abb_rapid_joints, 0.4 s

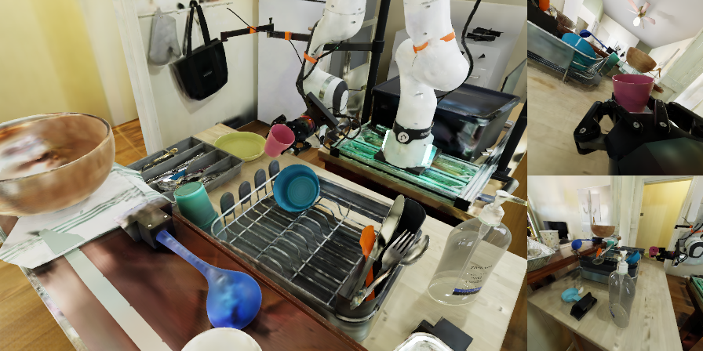R joints -33 20 -24 -159 124 85 -24, 412 -243 102, 100 2 -2, 2 -86 50, 66. Camera 1093 339 611, -60 -56 -57, -68 73 0
MoveAbsJ [-32.8,19.9,-24.0,-158.8,124.4,84.9,-24.1], vmax, fine, tool0;
g_MoveTo 66.3;

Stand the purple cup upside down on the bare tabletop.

MoveAbsJ [-28.0,21.3,-28.6,-158.9,124.7,82.0,-85.3], vmax, fine, tool0;
g_MoveTo 25.6;
